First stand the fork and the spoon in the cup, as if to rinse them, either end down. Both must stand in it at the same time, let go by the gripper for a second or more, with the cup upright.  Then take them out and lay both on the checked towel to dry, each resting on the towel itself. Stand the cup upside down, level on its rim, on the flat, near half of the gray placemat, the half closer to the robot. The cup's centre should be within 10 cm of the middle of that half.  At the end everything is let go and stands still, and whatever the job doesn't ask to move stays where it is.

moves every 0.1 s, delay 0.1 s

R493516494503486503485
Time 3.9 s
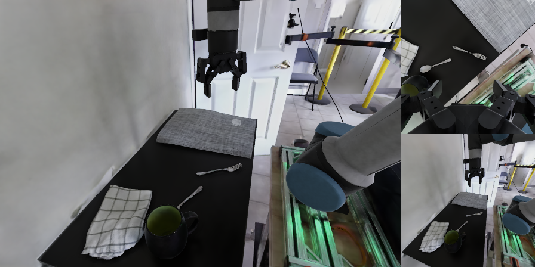C533 R510551382502600499587499548085

R486533489506473505485
R480549483508460508470
R476559479509451510471
R475565476509446512470
R474567474509444513472
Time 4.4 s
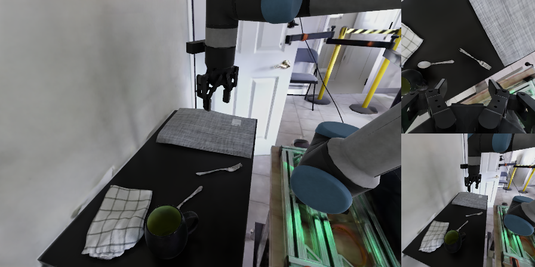C533 R505561379495600504570500571063

R474568473507443515474
R473569472506443515475
R473569472504443516485
R473570472502443516486
R474570471500443516500
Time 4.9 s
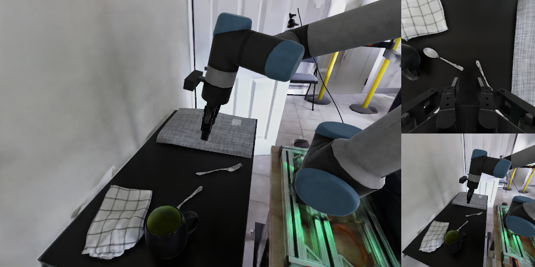C533 R496581372477597504519501598030

R474570471498443516500
R475570471496443516500
R475569471494443516500
R476571472493445515500
R477573473492447514500
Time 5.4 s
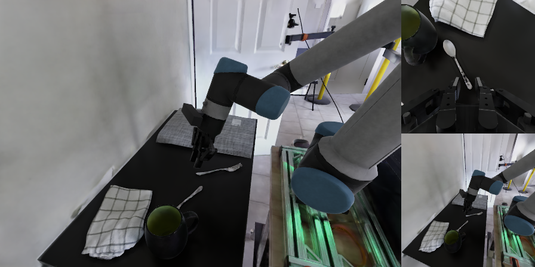C533 R488601364465592483460501592027

R483566479494459511500
R489559484495471507500
R495542489497483504500
R499527493498491502500
R501516495499496501500
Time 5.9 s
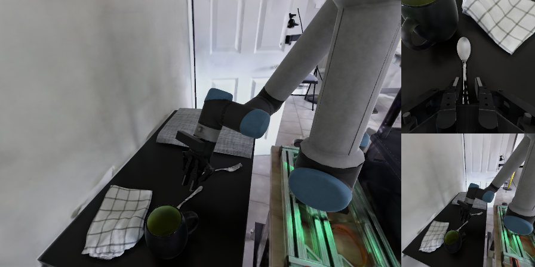C533 R482619358466587465427500569027

R501508497
R502505497
R502503498
R502502498
R501501498
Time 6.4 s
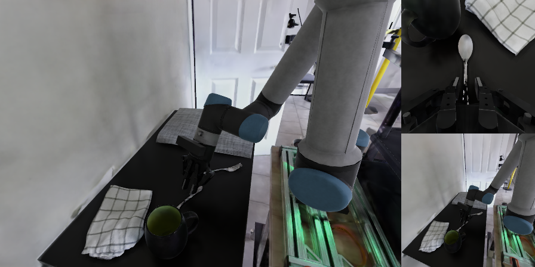C533 R482622357466587463426500567027

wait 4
R500500500
R500501500
R500502500
R500503500
R501504500
R501505499
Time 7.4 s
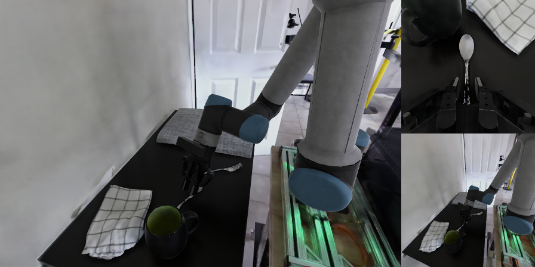C533 R483623357467587463426500567027

R501505499
R501505499499499500500
R501504500
R500504500
R500504500
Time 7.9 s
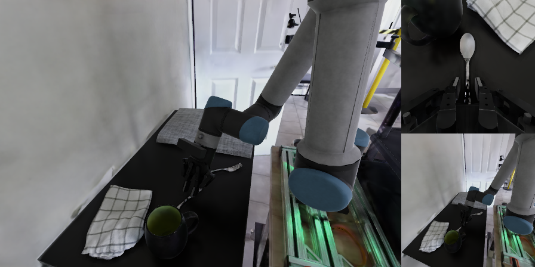C533 R483624357467587463425500567027

R500504500
R500504501
R500504501
R500505501
R500505501
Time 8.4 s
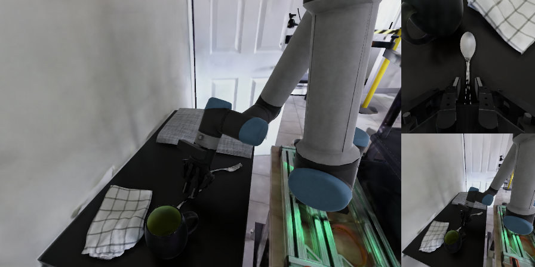C533 R483625357467586462425501566027

R500505501
R500505501
R500504501
R500503501
R500503501
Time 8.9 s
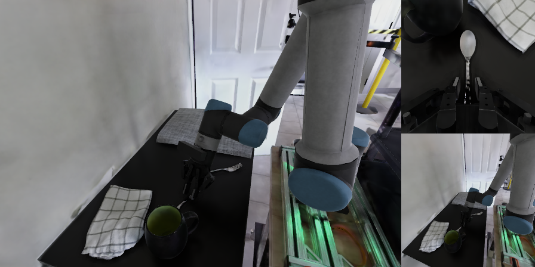C533 R483627357467586462425501566027

R500503501
R500503501
R500503500
R500503500
R500502500
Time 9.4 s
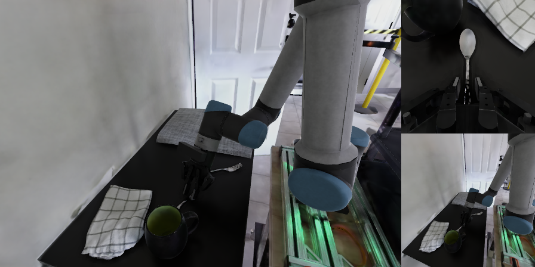C533 R483627357467586462425501566027

R500502500
R500502500
R500502500
R500502500
R500502500
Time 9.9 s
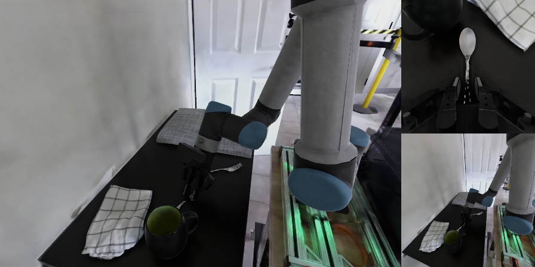C533 R483628357467586462425500566027

R500502500
R500502500
R500502500
R500500500
hold
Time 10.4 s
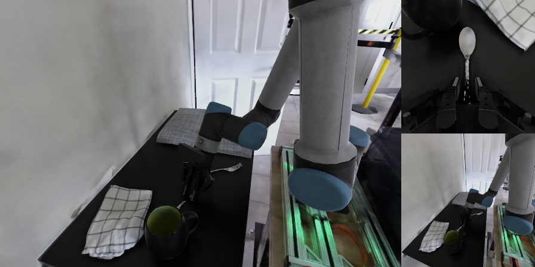C533 R483629357467586462425500566027

R500499500
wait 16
R500498500
R500497500
R500497500500500500474
R500497500500500500474
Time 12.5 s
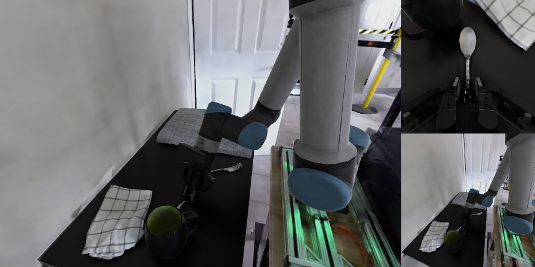C533 R483629357467586462425501566027

R499497501500500500474
R499498501500500500475
R499498501501500500490
R499498501501500501492
R499498501501500501492
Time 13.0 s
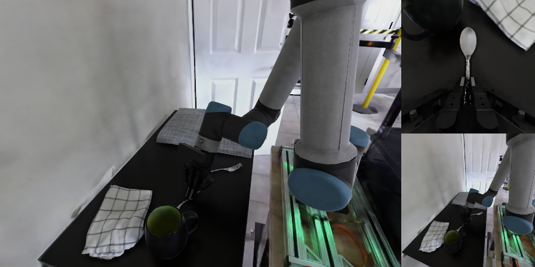C533 R483628357467586462425501566008

R499499501501500501492
hold
hold
hold
hold
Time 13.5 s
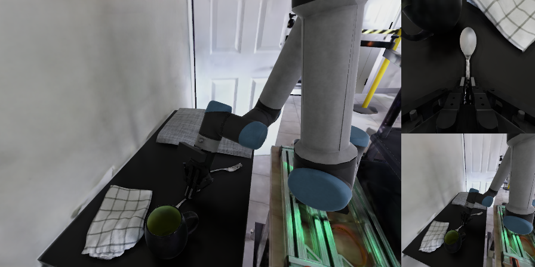C533 R483628357466586463425499566008

R501477499
R501454499
R501431498
R500415498
R497405492501498498492
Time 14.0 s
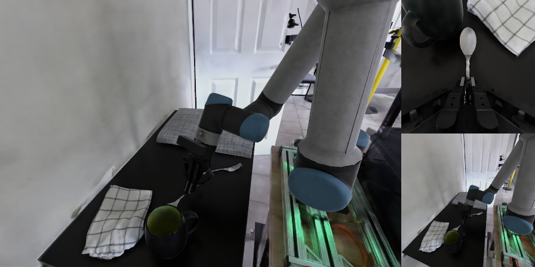C533 R483622357466586462425500566008

R495400486502496497492
R491397476505493495492
R489395468508491494492
R486401459516482490492
R483407452523475486492
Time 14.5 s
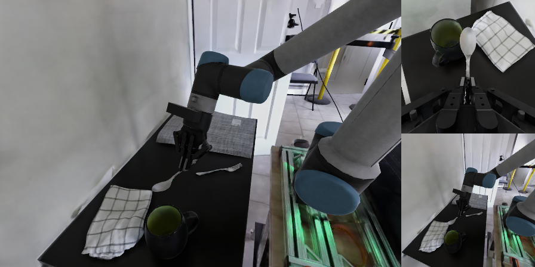C533 R481591352472589464422500562008

R483423452531468484492
R483438453537463484492
R484456458541460486492
R484470462543459488492
R484483466545458492492
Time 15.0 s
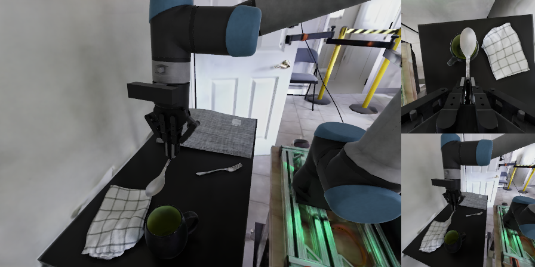C533 R476569339494599489406498534008

R484492469546458496492
R484502472546458501492
R484509473546458504492
R484515475546458508492
R485518475545457509493
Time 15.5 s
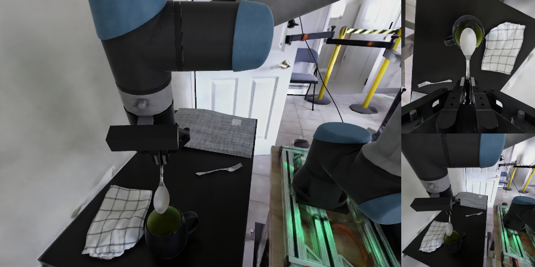C533 R472568330492594534401495489008

R488518478540462509493
R491516481534468508493
R494512487524478506493
R497508492515486503493
R499505495509493501493
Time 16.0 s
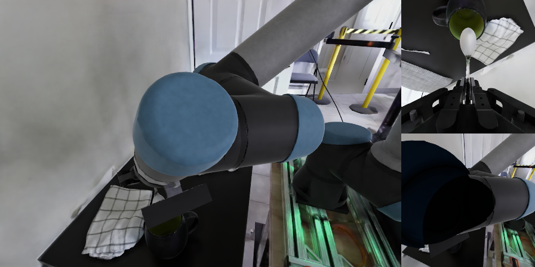C533 R468572324466573559412498452008

R500503498505496500493
R500503499
R500503499
R500502500
hold
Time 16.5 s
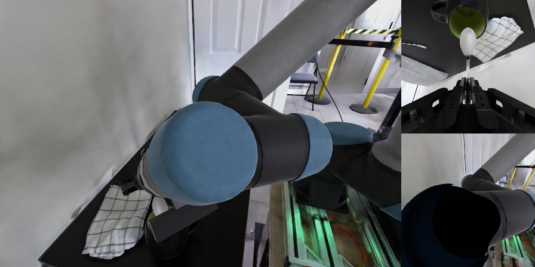C533 R468573323463569562415500448008

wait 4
R500506501
R499512501
R499517502
R498521502
R498523503
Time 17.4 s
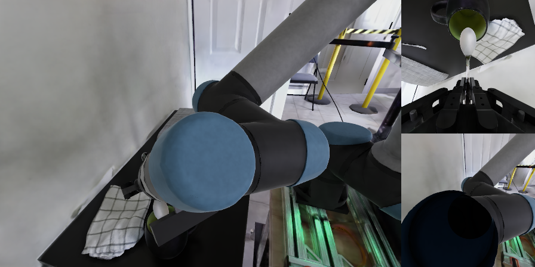C533 R468575323463569562415501448008

R498524503499501500492
R499522503
R499523502
R500523502
R500524501
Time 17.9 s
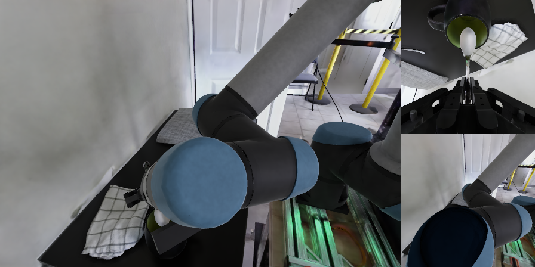C533 R467582324463570562415501448008

R500525501
R500525501
R500524501
R500519500
R500517500
